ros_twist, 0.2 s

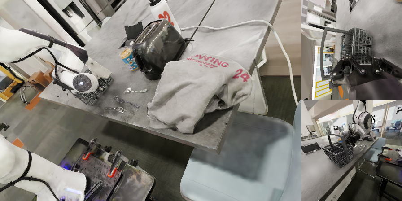R 485 253 88, 40 80 -45, 2 -50 -86, 62. Camera 133 -737 509, 39 70 -60, 48 -71 -52

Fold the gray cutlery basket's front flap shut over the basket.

twist: {linear: {x: 0.018, y: 0.045, z: 0.052}, angular: {x: -0.02, y: 0.01, z: 0.00}}
gripper: {position: 0.088}
